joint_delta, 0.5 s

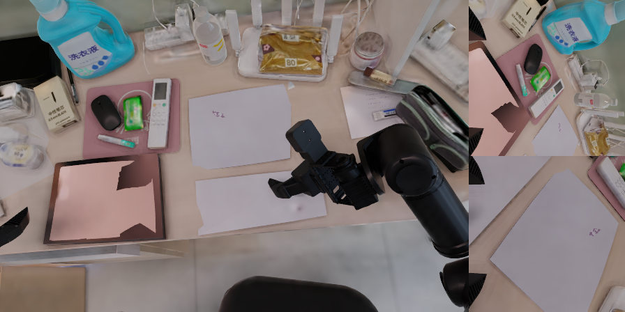R joints -30 -23 29 -117 -96 87 -46, 379 14 39, 30 54 -79, 73 -66 -18, 94. L joints 25 36 74 -123 4 49 -96, 272 543 207, 71 -38 -59, -50 -87 -4, 94. Camera 150 5 882, 29 14 -95, 5 -99 -13

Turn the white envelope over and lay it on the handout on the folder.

R480494544510458517442500
